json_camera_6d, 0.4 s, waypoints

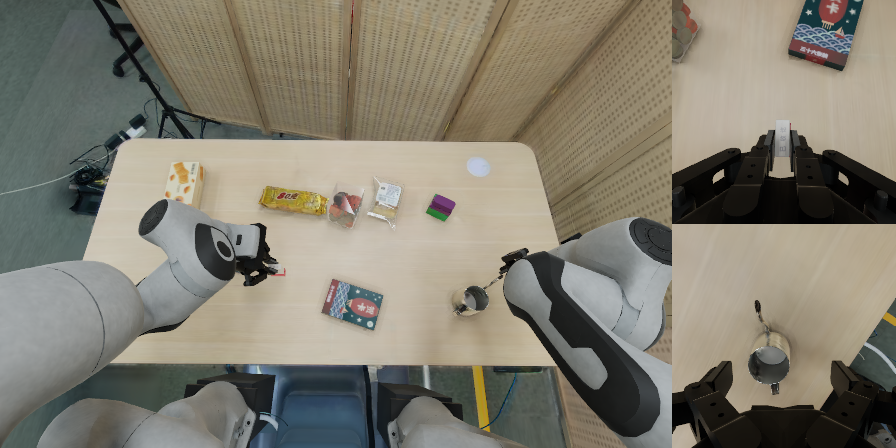R 401 144 699, -1 38 93, 47 82 -33, 85. L -163 106 789, 42 36 83, -2 92 -39, 13. Camera 887, 1 -38 -93
{"right": {"position": [0.401, 0.144, 0.699], "rotation": [0.884, -0.429, 0.184, 0.467, 0.820, -0.330], "gripper": 0.085}, "left": {"position": [-0.163, 0.106, 0.789], "rotation": [0.909, -0.144, -0.392, -0.021, 0.922, -0.387], "gripper": 0.013}}

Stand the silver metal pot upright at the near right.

{"right": {"position": [0.529, 0.127, 0.650], "rotation": [0.884, -0.431, 0.184, 0.468, 0.817, -0.337], "gripper": 0.085}, "left": {"position": [-0.035, 0.150, 0.767], "rotation": [0.909, -0.145, -0.392, -0.018, 0.923, -0.384], "gripper": 0.000}}
